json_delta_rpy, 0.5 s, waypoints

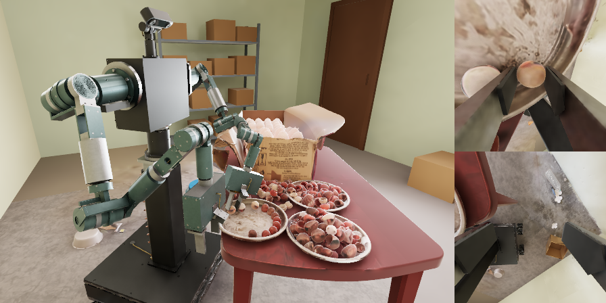R 438 -429 138, 4 -4 -100, -1 -100 4, 80. L 395 -108 32, -25 -33 -91, -62 -66 42, 32. Camera 672 -925 578, -32 88 -34, 94 34 0

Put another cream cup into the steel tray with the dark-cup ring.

{"right": {"rotation": {"roll": 0.0, "pitch": 0.0, "yaw": -0.1}}, "left": {"position": {"x": 8.3, "y": 12.3, "z": 27.7}, "rotation": {"roll": 0.4, "pitch": -0.5, "yaw": -0.7}, "grip": 0.59}}
